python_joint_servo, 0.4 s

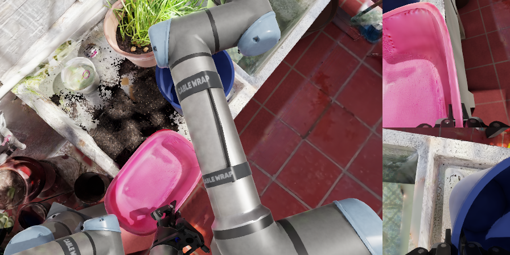R joints -53 -130 -50 -94 94 140, 660 63 213, -10 2 -99, -97 21 10, 12. L joints -146 -85 -146 -25 124 -24, 218 14 94, 58 14 -80, -34 -85 -40, 10. Camera 319 1 960, 15 6 -99, 36 -93 0
right.servo_j([-0.917, -2.271, -0.876, -1.633, 1.649, 2.436])
right.gripper.move(0.012)
left.servo_j([-2.547, -1.477, -2.548, -0.431, 2.165, -0.410])
left.gripper.move(0.010)

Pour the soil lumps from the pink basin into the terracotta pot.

right.servo_j([-0.916, -2.282, -0.918, -1.590, 1.644, 2.446])
right.gripper.move(0.004)
left.servo_j([-2.547, -1.522, -2.566, -0.368, 2.165, -0.410])
left.gripper.move(0.004)
